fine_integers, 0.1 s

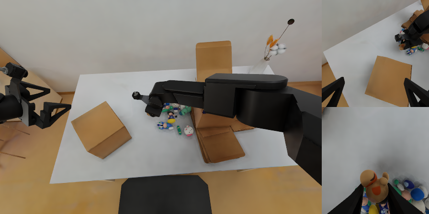R 538 59 66, 4 17 -99, 95 -32 -1, 37. L 452 336 314, 63 -43 -64, -57 -82 0, 99. Base. Camera 220 24 672, 50 0 -87, 0 -100 0
53820,5887,6633,-24550,-17645,-1978,3675,45177,33615,31443,25253,-7853,11749,9873,0,0,0

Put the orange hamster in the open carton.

54496,5914,7245,-24587,-17623,-2153,3232,45178,33619,31425,25261,-7845,11759,9871,0,0,-5
